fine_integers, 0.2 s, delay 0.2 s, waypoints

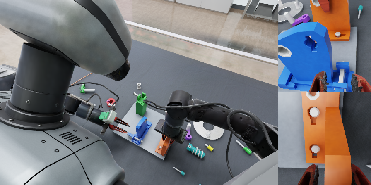R 301 -155 89, -2 0 -100, -1 -100 0, 22. L 259 16 98, 24 -90 -36, -96 -17 -22, 20. Camera 4 -197 696, 57 33 -76, 50 -87 0
30080,-15480,8930,31412,-117,-253,2204,25904,1585,9773,15803,-15413,12972,1968

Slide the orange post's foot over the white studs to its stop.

30390,-17484,13974,31456,-264,5,0,25915,1580,9792,15863,-15401,12927,1850
